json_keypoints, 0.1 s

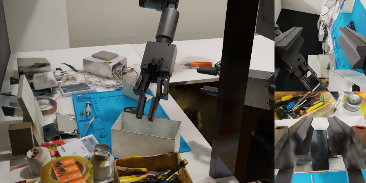R 504 153 132, 39 58 -72, 84 -55 2, 19. L 324 103 190, 48 -86 -16, -23 5 -97, 48. Camera 717 917 561, -22 -88 -42, -97 24 0
{"right": {"points": [456.4, 84.1, 217.6, 487.2, 163.9, 131.2, 520.2, 142.4, 132.0]}, "left": {"points": [266.8, 206.7, 208.6, 316.3, 104.6, 156.6, 332.0, 101.3, 223.1]}}

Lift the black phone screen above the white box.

{"right": {"points": [456.1, 84.7, 223.7, 487.1, 164.5, 137.3, 519.9, 143.0, 138.1]}, "left": {"points": [266.9, 206.7, 208.4, 316.2, 104.5, 156.0, 332.2, 101.2, 223.5]}}
